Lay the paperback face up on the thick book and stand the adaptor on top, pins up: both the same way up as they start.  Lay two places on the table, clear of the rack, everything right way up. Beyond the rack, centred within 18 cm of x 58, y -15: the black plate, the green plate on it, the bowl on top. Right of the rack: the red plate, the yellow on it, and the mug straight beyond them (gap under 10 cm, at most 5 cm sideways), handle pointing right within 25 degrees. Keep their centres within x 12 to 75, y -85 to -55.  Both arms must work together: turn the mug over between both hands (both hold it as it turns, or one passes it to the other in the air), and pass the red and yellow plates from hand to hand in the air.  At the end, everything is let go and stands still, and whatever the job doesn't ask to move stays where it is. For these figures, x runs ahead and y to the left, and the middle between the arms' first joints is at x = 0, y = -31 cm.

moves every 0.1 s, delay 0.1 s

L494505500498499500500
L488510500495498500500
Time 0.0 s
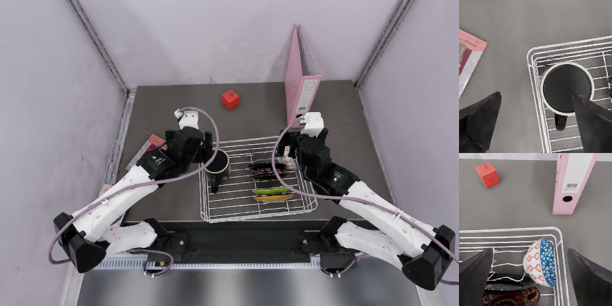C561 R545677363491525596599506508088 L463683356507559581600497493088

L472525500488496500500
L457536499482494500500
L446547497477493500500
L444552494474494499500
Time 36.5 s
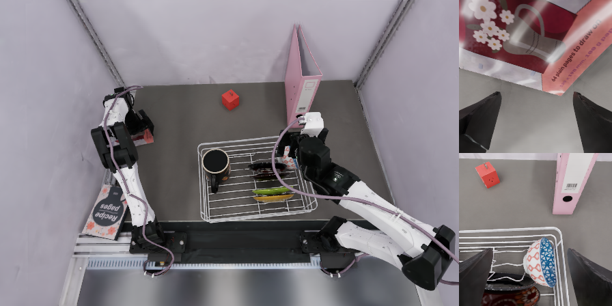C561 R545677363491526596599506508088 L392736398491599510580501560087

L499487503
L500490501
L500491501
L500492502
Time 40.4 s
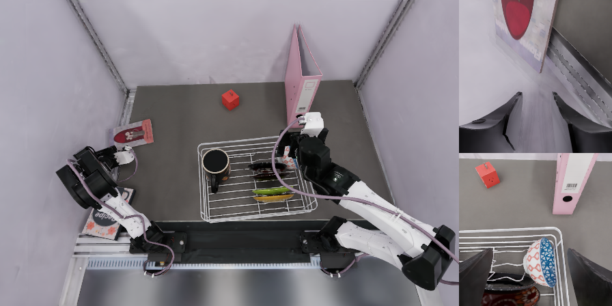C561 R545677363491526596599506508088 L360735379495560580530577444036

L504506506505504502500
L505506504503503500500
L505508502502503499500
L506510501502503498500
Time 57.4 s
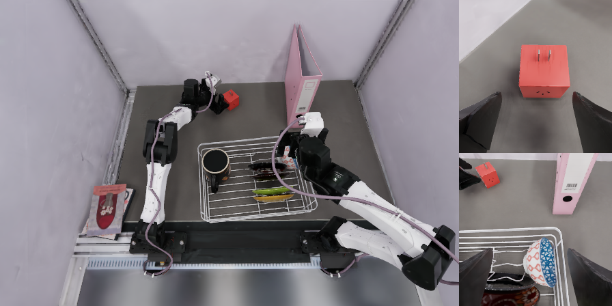C561 R545677363491526596599506508088 L484726445575530559562498422086

L526513512503501499500
L521509512503500499500
L517505511503500499500
L512501505
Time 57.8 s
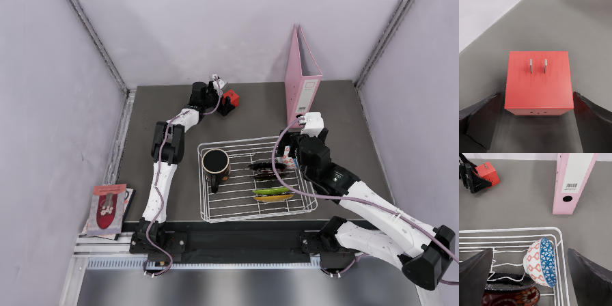C561 R545677363491526596599506508088 L491733448576529559562499421086

L509497502
L508496499
L508496498
L508496498
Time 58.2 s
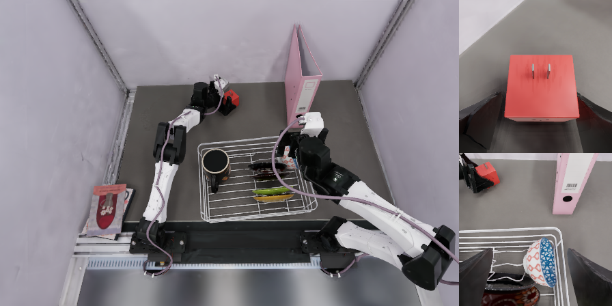C561 R545677363491526596599506508088 L491733450575528560562499422086

L508496498
L507496498
L505496499
L502496500
L499496501
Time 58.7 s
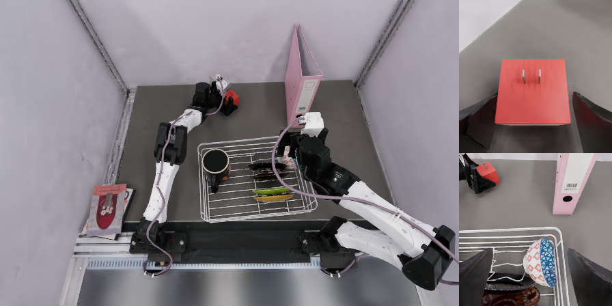C561 R545677363491526596599506508088 L494733449576528559561499421086

L498497502
L498497502
L499497502
L498498501
L499499501
hold
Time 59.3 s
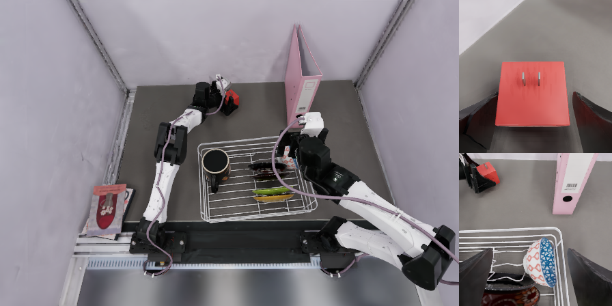C561 R545677363491526596599506508088 L494733449576528559561499421086

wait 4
L499499500500500500460
L499499500500500500460
L499499500500500500460
L499499500500500500460
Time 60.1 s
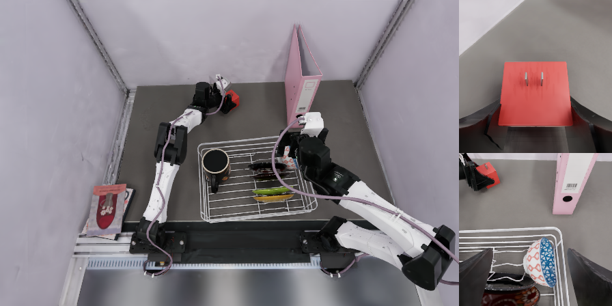C561 R545677363491526596599506508088 L494733449576528559562499421060

L499499500500500500460
L500499500500500500460
L500491500
L500483499
L491466493499499500490
L483449486497498501490
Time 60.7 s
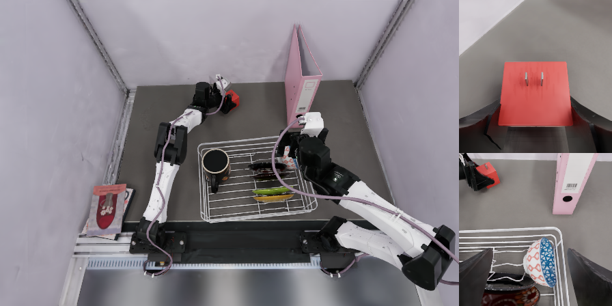C561 R545677363491526596599506508088 L494733449576528559562499421060

L465448467495495501490
L450448455495493502490
L440457445497490501490
L438465446499489501490
